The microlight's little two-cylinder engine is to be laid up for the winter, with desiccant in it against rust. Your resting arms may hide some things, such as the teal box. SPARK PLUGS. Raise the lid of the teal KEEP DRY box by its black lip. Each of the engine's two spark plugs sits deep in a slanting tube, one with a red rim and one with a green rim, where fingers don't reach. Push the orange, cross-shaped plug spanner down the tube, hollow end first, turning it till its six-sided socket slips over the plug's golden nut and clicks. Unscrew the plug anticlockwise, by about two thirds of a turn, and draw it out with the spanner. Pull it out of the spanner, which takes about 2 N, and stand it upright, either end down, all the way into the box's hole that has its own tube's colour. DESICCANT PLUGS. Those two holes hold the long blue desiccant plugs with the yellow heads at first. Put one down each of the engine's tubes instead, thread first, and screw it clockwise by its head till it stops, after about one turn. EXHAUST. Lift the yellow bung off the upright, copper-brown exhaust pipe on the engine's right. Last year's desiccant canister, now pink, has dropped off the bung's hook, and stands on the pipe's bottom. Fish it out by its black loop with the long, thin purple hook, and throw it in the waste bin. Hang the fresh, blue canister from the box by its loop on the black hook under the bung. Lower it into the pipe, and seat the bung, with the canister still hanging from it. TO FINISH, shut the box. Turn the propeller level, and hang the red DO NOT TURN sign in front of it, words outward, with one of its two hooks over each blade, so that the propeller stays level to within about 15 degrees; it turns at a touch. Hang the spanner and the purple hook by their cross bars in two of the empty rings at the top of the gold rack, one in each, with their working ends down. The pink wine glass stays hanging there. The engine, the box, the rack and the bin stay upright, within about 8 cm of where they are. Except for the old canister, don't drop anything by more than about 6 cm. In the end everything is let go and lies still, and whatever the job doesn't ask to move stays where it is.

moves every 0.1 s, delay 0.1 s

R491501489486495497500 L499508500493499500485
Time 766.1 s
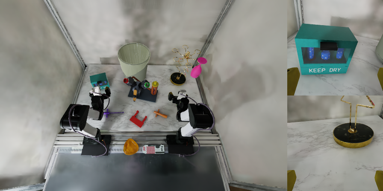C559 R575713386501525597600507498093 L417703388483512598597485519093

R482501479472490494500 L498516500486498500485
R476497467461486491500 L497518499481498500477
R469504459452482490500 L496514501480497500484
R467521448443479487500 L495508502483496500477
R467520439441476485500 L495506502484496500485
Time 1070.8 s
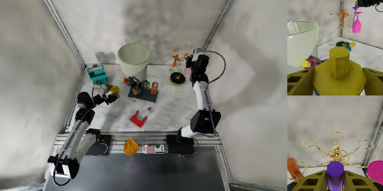C559 R587645417508523597600499492018 L460658357577500563563499423054

R498526500495502501490
R498524500496502501490
R498523499496502501490
R498524499496502501490
R498521499496502501490
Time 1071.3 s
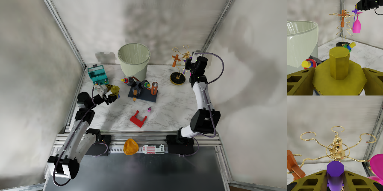C559 R587649417508525597600499492018 L460658357577500563563499423054

R497517499497502500490
R498515499497502500490
R498515499497502500490
R498515499496502500490
R498515499496502501490
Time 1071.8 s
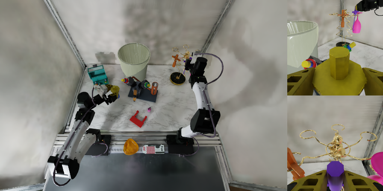C559 R587650417508525597600499492018 L460658357577500563563499423054

R498513499497502501490
R500510499498502501490
R501506499
hold
hold
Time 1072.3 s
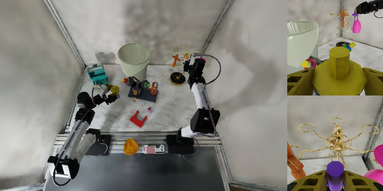C559 R587654417510528596599499490018 L460658357577500563563499423054

hold
R499498500
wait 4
R499499500500500500528
R500499500500500500528
R500499500500500500522
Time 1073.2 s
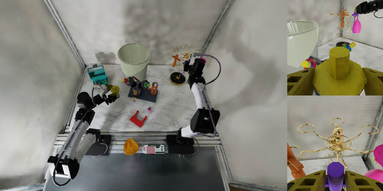C559 R587654417510528596599499490043 L460658357577500563563500423054

hold
hold
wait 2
R500496493499500500500 L510499501501501500490
R499492486497500500500 L521497502502503499490
R497493474494499500500 L530495503503505499490
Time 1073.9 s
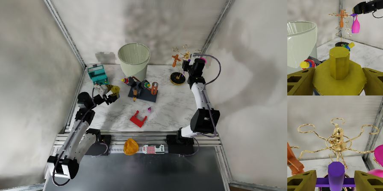C559 R587654417510528596599499490044 L462658356579499561561500421054

R494494463492498500500 L530494506503503498490
R485495446490493499500 L529496508502502498490
R477501434488489497500 L530496506502503498490
R464510431484481496492 L530495505503504498490
R454518433481475495492 L531495504502505498490
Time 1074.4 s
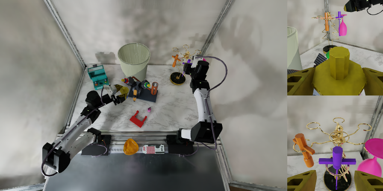C559 R583647401508530595600498493042 L477658355586498551551501414054

R446523441478470494495 L532496504502505498490
R443525443478467494500 L533495502502505498490
R443518444479466494500 L533496502502506498490
R443510441482466494500 L533497502502506498490
R443505440484466495500 L533498503501506498490
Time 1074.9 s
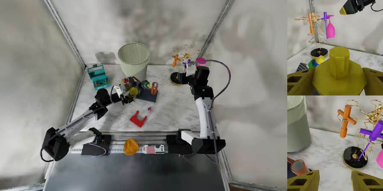C559 R563649381478549584595493529037 L493658354592497539539501408054

R444505439485466495500 L534498502501506498490
R447506440485466495500 L534498502501506498490
R448507440485467495500 L534499501500506498490
R448507441485467496500 L535501501500506499490
R448509443484467496500 L535502501500507499490
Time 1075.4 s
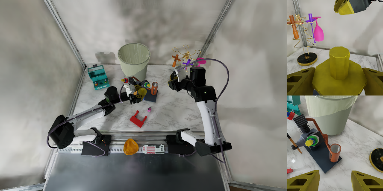C559 R544646365454558567579492561037 L505659353596497529529501404054

R448508449485467496500 L535504502499506499490
R448505453488468496500 L535506503498506500490
R465505465491478497500 L524506502498504500490
R484506476492487498500 L513504502
R498507485493494498500 L504503502
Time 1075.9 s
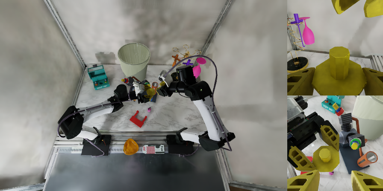C559 R524645351436564543553496585037 L518660353598497521521501402054

R501505487494495499500 L503503502
R500505488495495499500 L503503502
R500505489495495499500 L503504502
R500505490495496499500 L503504501
R500504493496497499500 L502504501
